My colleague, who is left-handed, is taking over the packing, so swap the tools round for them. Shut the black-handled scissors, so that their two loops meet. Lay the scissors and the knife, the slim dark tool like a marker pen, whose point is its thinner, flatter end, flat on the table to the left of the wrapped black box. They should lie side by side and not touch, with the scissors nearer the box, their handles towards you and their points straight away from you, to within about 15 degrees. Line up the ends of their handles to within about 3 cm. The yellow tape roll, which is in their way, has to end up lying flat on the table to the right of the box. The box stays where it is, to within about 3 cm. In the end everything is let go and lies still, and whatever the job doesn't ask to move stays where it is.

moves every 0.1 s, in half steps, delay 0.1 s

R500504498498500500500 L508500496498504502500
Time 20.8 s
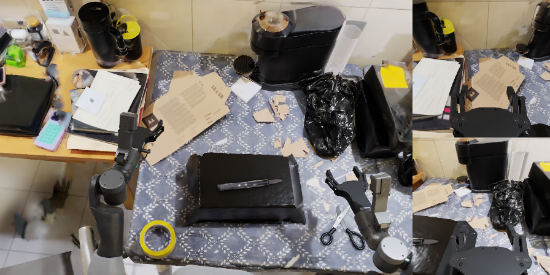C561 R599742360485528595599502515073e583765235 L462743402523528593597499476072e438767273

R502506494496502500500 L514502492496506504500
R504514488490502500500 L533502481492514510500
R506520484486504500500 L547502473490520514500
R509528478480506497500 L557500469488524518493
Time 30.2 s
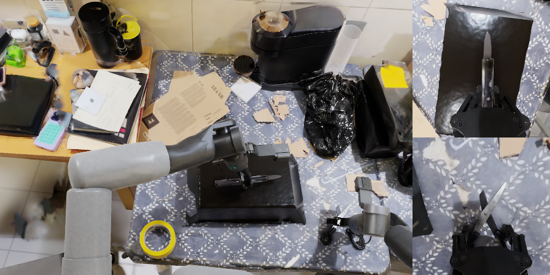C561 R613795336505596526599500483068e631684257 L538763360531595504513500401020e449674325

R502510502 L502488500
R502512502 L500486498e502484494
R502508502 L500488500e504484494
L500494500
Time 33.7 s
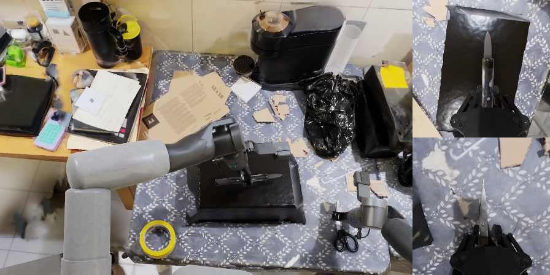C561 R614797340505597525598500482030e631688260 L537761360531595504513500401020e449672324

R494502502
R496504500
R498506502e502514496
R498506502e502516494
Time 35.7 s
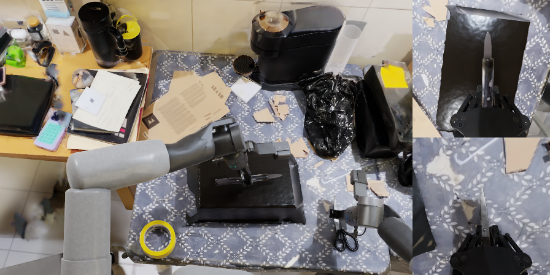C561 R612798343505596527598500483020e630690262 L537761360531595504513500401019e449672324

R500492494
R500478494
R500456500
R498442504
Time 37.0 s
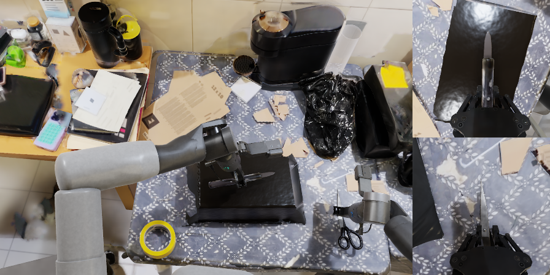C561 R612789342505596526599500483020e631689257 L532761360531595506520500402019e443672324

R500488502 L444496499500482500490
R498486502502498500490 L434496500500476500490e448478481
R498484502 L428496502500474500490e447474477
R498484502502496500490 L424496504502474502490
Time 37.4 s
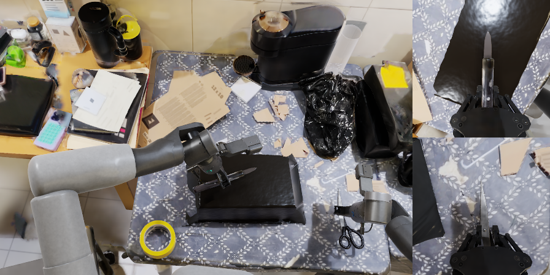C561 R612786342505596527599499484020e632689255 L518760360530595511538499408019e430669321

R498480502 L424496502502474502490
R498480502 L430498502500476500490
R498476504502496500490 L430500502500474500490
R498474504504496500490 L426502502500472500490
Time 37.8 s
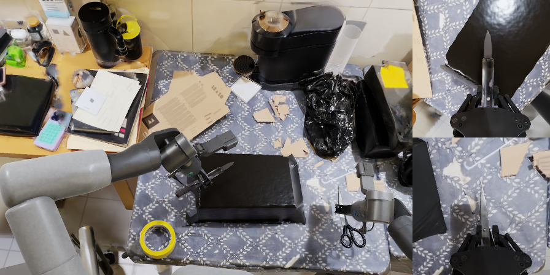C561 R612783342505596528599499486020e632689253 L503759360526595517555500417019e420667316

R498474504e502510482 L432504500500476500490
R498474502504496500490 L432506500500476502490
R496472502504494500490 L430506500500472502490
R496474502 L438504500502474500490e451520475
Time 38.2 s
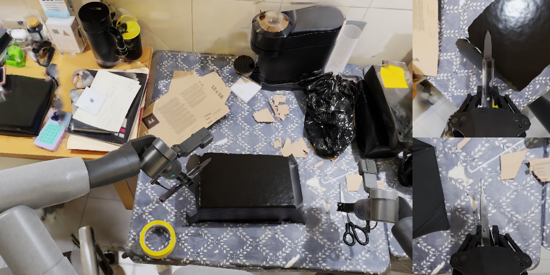C561 R611777342504595530599500489020e632690250 L489760360522595521570500429019e410667310

R498470504504496500490 L436506500502476500490e447530473
R498468504 L434508498498474498490
R498472504502498500490 L438508498498474500490
R498472504504496500490 L436508500500474500490
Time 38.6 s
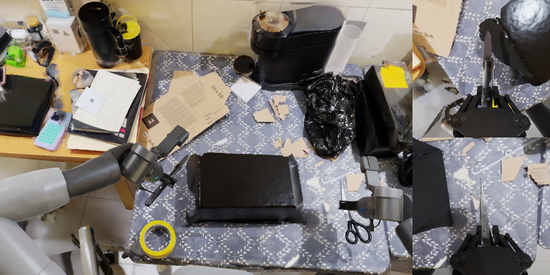C561 R611772343503595532600500492020e633691248 L476762360518595525582500443019e400671304

R498470502504494500490 L432512500500472500490e453540467
R498472504 L442512499500476500490e457544473
R498472504504498500490 L456532495500474498490
R498470504504496500490 L454548495500468500490
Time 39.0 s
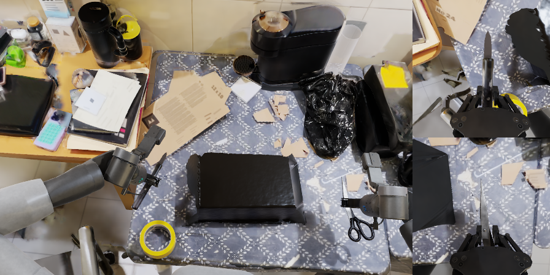C561 R610766343502594533600500495020e633691246 L464764361513595529592500460020e393677298

R498476504 L464544491496478500490
R498480504 L478550491498482500490e490540502
R500480500502498500490 L482566496500478500490e494548510
R500482502 L488568488496480500490
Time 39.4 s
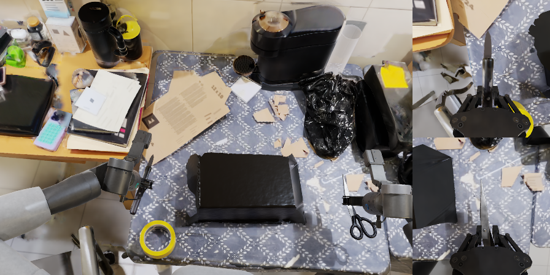C561 R610762343501594535600500497020e633691245 L457773361507595532597500477020e390682298

R498484502502498500490 L490562490496486500490
R498486502 L492556496498492500490
R500486502502498498490 L492552494498494502490e502534510
R500492502 L496534496e498532504
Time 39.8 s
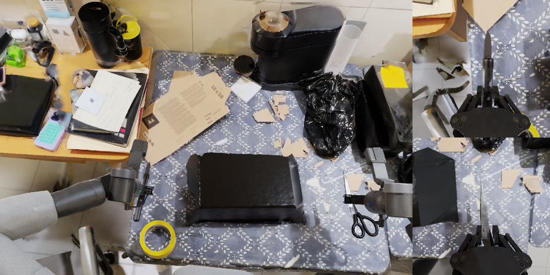C561 R610759344501594535600500498020e633692245 L456784360505595531599499485020e391687300

R500494500 L498528496498496500490
R500494500 L496526500
R500494502e498488498 L498524498
R500494502e498488498 L498522498
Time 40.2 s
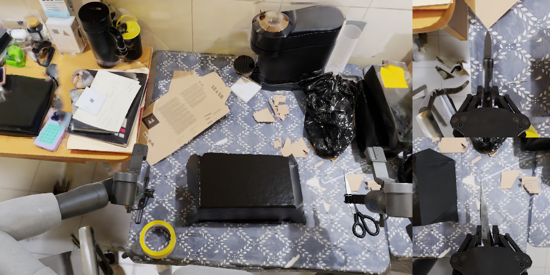C561 R610758344501593536600500498020e633692244 L456790360504595531599500488020e391692301

R502496500502498500490 L498518498e498522500
R502498500 L498516498500498500490e496524498
R500498500 L498516498
R498496500 L496518500
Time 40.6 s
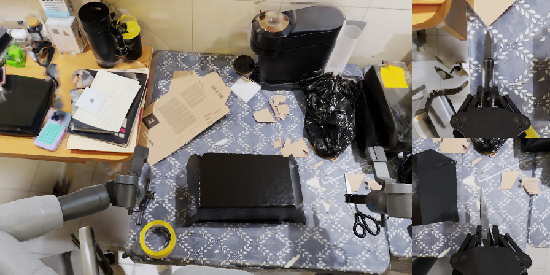C561 R610757344501593537600500499020e633691244 L456793360504595531599500488020e392695302

R498496500 L498514500
L498508498
L498504498
L498504498
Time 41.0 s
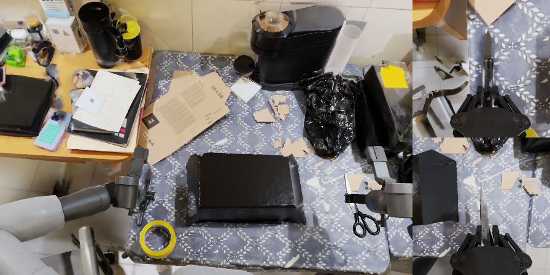C561 R610757344500593537600500499020e633691244 L456795360504595531599500489020e392695302

L498502498
L498502500
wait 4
L500504500
L500506500
L500508500
L500508500
L500508500
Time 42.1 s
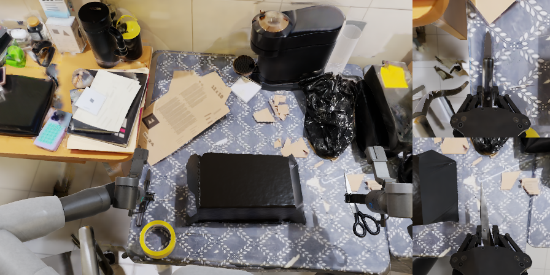C561 R610757344501593537600500499020e633691244 L455796360504595531599500489020e392696302

L500506500
L500506500e498518498
L500508500e498520498
L500510498
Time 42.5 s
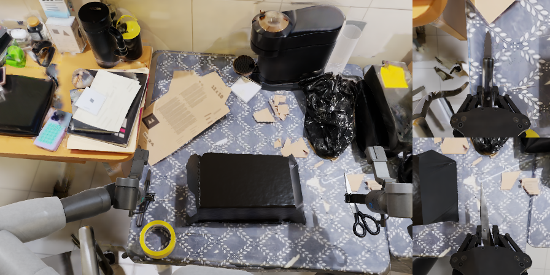C561 R610757344501593537600500499020e633691244 L456797360504595532599500488020e392697302

L500500500
L500500500
hold
hold
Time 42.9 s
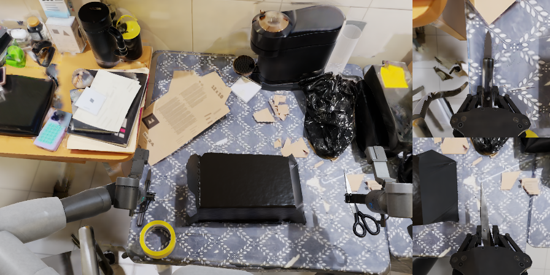C561 R610757344501593537600500499020e633691244 L456797360504595531599500488020e392698302

L500498500500500500514
L500496500500500500512
L500496500500500500517
L500498500502500500509
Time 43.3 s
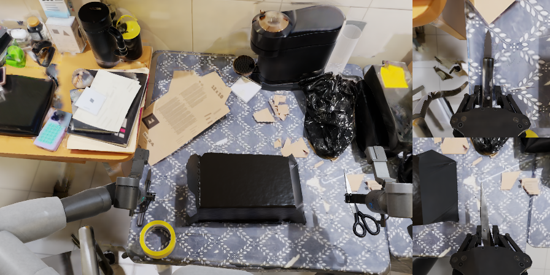C561 R610757344501593537600500499020e633691244 L456797360504595531599500488031e392698302

L500498500502500500505
hold
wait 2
L500478502
L500460502
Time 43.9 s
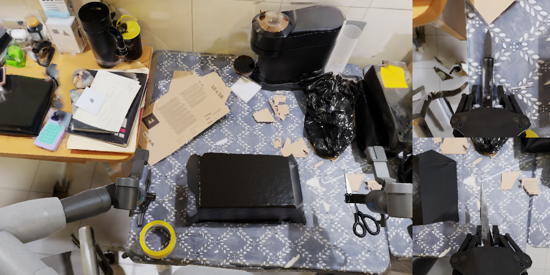C561 R610757344501593537600500499020e633691244 L456797360504595531599500488037e391698301

L502432504
L502418504e483492476
L504420508e485496480
L506432504
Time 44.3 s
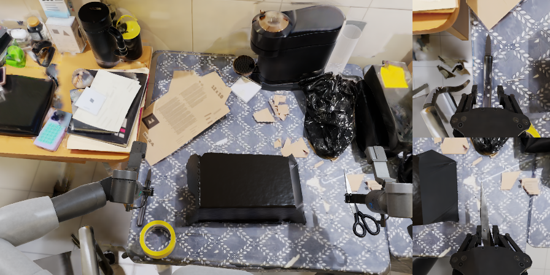C561 R610757344501593537600500499020e633691244 L455784360503595531599500489037e389696298

L504462502
L502484506
hold
hold
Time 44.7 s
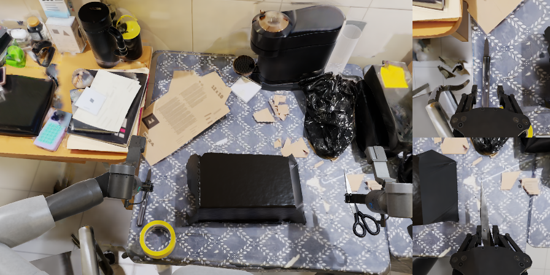C561 R610757344501593537600500499020e633691244 L456777360504595532599500488037e388695297

R502500500e500498500
R504500500e500500498
R508500498e500500496
R512500496500504500490e500500494
R514498494e500502490
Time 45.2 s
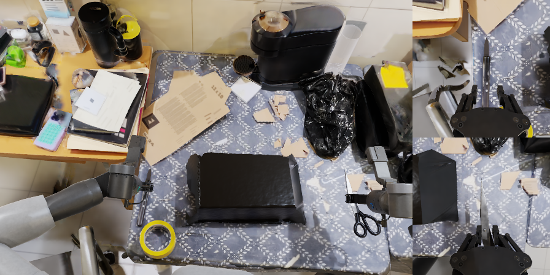C561 R610756343501593537600500499020e633691243 L456777360504595532599500488037e388695297

R514498494502504500490e500504488
R516500494502504500490e500504488
R512502494502504502490e500506488
R512500494502504502490e500508488
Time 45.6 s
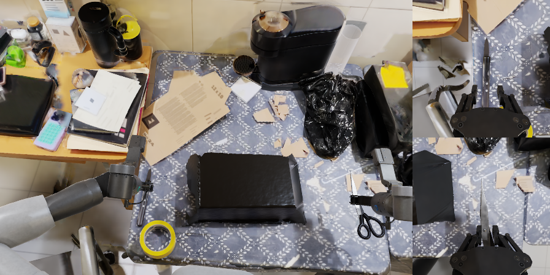C561 R613756342502593537600499497020e633691241 L456777360504595532599500488037e388695297

R510502494502504502490e500510488
R506502496e500512490
R502504498502502504490e500514492
R498504500e500516492
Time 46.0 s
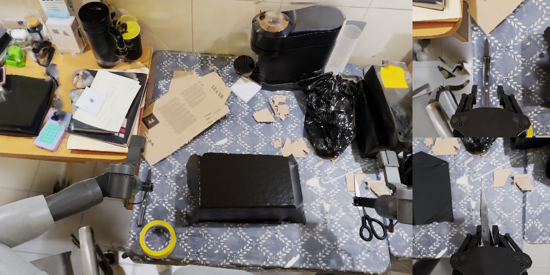C561 R615756341501592539600501494020e633694239 L456777360504595532599500488037e388695297

R494506502502500504490e500514496
R490506504502500504490e500516498
R484508506502498506490e500520500
R478506507502496506490e500524504
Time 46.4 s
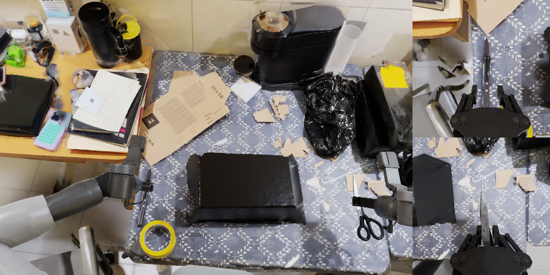C561 R614757342499592540600504494020e633696238 L456777360504595532599500488037e388695297

R476506509502496504490e500530508
R472506511502494502490e500536512
R466506515502490502490e500540516
R462504517502490502490e499542522
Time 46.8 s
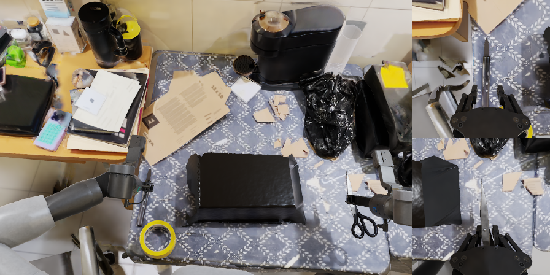C561 R609758344495591542600507497020e633697240 L456777360504595532599500488037e388695297

R462502517502490502490e499542522
R466498517502490500490e499540522
R470496517502490498490e499538522
R472494515502490498490e499536522
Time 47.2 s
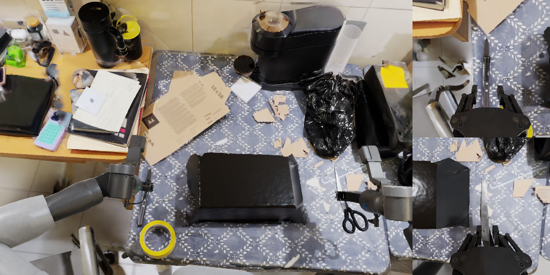C561 R603758347492590542600507503020e633697243 L456777360504595532599500488037e388695297

R476494513502490496490e497534520
R478494511502490496490e497532520
R482492512500492496490e497528520
R484492510500492496490e498524518
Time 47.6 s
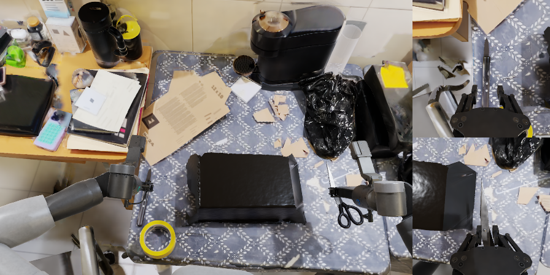C561 R598756350492590543599504511020e633697248 L456777360504595532599500488037e388695297

R490494510502494496490e498520514
R492496508500496496490e500518512
R492496506500496496490e500516512
R496496504e500514506
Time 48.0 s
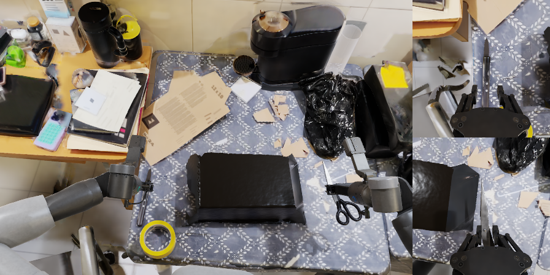C561 R596755352493590543599501515020e633697250 L456777360504595532599500488037e388695297

Re500514504
Re500514504
Re500514502
Re500514504
Re500514502
Re500514502
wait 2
Re500500500
R504498500e500498498
R512496498500502498490e500496494
